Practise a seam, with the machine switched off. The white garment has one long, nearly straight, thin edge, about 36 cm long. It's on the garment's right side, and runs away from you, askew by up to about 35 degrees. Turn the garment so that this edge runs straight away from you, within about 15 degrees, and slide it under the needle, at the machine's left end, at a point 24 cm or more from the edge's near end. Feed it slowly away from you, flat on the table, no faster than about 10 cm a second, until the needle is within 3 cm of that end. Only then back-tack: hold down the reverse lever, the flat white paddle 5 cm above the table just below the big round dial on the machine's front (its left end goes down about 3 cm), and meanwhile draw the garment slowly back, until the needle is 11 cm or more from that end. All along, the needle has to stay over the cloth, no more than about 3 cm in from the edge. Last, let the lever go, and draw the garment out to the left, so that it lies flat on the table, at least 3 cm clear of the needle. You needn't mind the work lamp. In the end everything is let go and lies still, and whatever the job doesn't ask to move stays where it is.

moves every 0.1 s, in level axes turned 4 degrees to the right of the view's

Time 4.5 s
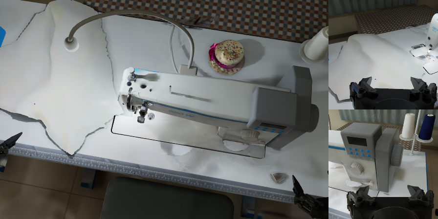C562 R584657288483558580598501521090e587588140 L393657308539562568587498452090e405631183

L504504508499499501461
L508508516498498501461
L517512528496498502472e486502515
L519515535495498503490e483504523
L525518539495498503500
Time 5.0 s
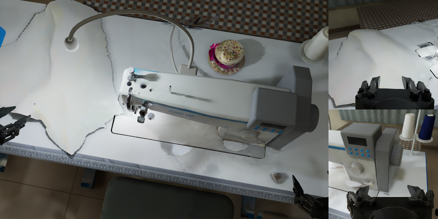C562 R584657288483558580598501521090e587588140 L398663320533568565590498456051e403634191

L524522542498499502500
L517513525496499501500
L514515524493496501500e389397517
L520516540494493501500e350365528
L528522552494493501500e306335531
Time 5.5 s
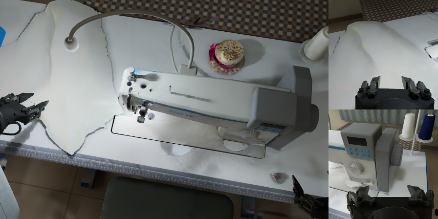C562 R584657288483558580598501521090e587588140 L405674335524576560592501462051e425650217

L533526552494495500500e267314525
L526524540495497500500e236305510
L518524529496498501500e216304503
L512522520497498501500e206305496
L510519514497498500500e200308496
